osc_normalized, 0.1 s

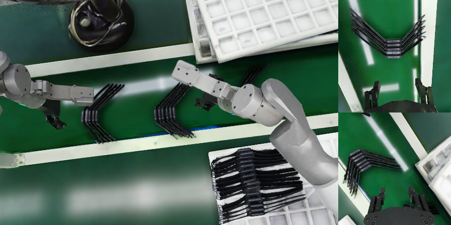R 520 -100 150, 44 30 -84, 81 -54 24, 49. L 519 295 125, 0 -1 -100, -100 5 0, 72. Camera 295 -39 863, 24 5 -97, -11 -99 -8

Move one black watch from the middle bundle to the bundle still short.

[-0.025, 0.040, -0.034, -0.056, 0.060, 0.058, -0.34, -0.001, -0.008, -0.001, 0.000, 0.000, 0.000, -0.99]
